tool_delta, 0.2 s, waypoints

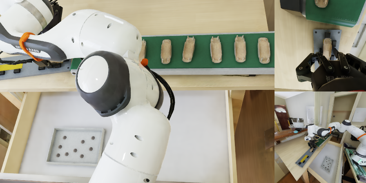R -462 825 648, 0 100 -1, 3 -1 -100, 49. Camera 848, -15 85 50, 98 17 0

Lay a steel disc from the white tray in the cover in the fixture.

R500498495501501500499
